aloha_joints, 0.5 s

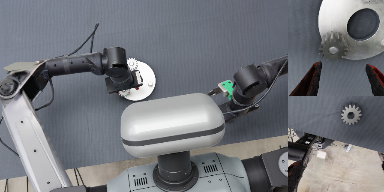R joints 25 125 -24 -2 -89 88, 156 -229 145, -29 3 -96, 21 -97 -9, 95. L joints -20 157 -65 14 86 -96, 313 71 66, -15 -7 -99, 6 -100 7, 55. Camera 78 59 1314, 16 -3 -99, -18 -98 0
[-0.357, 2.745, -1.128, 0.245, 1.503, -1.672, 0.58, 0.434, 2.181, -0.427, -0.034, -1.549, 1.532, 0.99]

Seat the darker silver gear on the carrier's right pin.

[-0.390, 2.662, -0.954, 0.278, 1.422, -1.879, 0.58, 0.434, 2.181, -0.427, -0.034, -1.549, 1.532, 0.99]
